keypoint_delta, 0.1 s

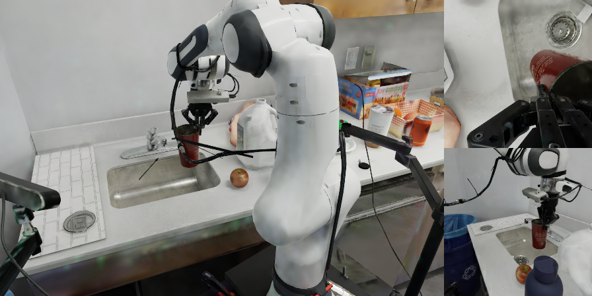R -89 530 1060, -9 100 -2, -97 -10 -22, 5. Camera 675, 0 49 87, 100 1 0

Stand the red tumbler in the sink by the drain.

R487533497493500496504501494
